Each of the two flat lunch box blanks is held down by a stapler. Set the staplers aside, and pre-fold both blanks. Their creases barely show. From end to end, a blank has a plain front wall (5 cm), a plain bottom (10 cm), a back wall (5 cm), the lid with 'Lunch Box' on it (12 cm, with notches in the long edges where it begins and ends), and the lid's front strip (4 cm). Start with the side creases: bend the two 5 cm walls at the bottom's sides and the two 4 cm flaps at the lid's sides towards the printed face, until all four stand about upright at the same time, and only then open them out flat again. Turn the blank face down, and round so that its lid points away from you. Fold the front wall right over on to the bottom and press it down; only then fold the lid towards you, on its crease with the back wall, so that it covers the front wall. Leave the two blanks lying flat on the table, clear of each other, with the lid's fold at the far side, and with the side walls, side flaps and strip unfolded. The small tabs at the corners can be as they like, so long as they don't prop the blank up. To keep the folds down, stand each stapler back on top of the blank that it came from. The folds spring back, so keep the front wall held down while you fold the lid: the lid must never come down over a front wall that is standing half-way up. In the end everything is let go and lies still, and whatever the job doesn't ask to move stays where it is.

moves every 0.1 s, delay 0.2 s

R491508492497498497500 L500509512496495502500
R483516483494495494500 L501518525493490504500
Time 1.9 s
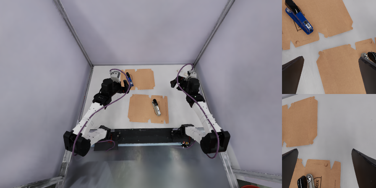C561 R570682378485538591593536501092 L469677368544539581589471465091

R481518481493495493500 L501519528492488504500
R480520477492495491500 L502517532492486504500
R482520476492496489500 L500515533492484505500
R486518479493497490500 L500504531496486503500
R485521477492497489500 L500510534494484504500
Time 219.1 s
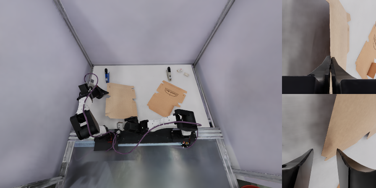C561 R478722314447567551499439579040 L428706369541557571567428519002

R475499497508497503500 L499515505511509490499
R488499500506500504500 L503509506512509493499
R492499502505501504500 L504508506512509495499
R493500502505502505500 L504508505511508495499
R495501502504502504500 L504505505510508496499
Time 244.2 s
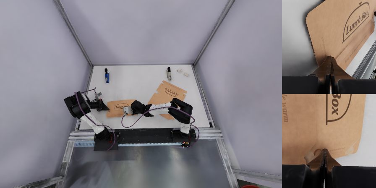C561 R482735344441572537493450586000 L427736343578557526560420495000

R502503497 L497504507504500502500
R502503497 L497504507504500502500
R502503497 L497504507504500502500
R502503497 L497504507504500502500
R502503497 L497504508504500502500
R502503497 L497504507504500502500
R502503497 L497504507504500502500
R502503497 L497504507504500502500
R502503497 L497504507504500502500
R502502498 L497504507504500502500
R502502498 L497504507504500502500
R502492498 L497492507504500502500
R502481498 L497480508504500502500
R502471498 L496469508504500502500
R501461500 L496458508504500502500
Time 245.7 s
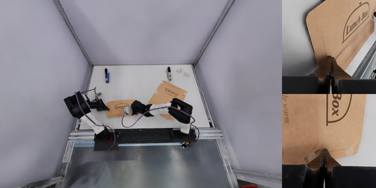C561 R482735344440572536492451587000 L427736343578557526560420495000

R496450505503501502500 L498448509504500501500
R490439510505502505500 L500444507503499499500
R497441513505510510514 L512456504502498498514
R507449513503518512507 L523469502502497498506
R520459513501525513507 L531479501502496497507
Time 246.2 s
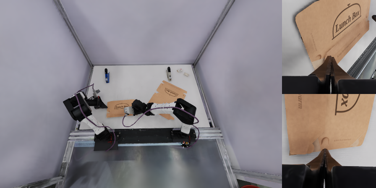C561 R486731340445578529487457589000 L425726345575560527564424492000

R529469514500530512500 L535484504502495497500
R534473517499533511506 L533486509504494498505
R533473519500534512505 L531487513505493498500
R533471520501535513507 L531486514506492497500
R534471520501535513500 L531486515507492497500
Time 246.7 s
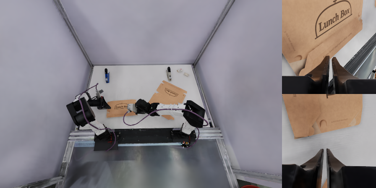C561 R495724338446576536510464593009 L435723341574562526566425494007

R534471520501535512507 L531485515507492496500
R535472520501535512505 L532485516507493496500
R536474519501536512507 L532485516507493496507
R537476518500535511500 L532485516507493496507
R537476517500535511507 L531486515506493497507
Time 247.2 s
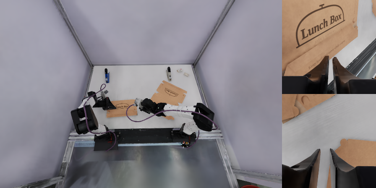C561 R508721339454576547544473586019 L446723341571563531568426496008

R538477518501535510500 L530486516506493498500
R539478516501535510507 L530486516506493498500
R540479516501535509500 L530486515506493497500
R541479516500535509506 L530486515507493497505
R541480516501535508500 L530485515507493497505
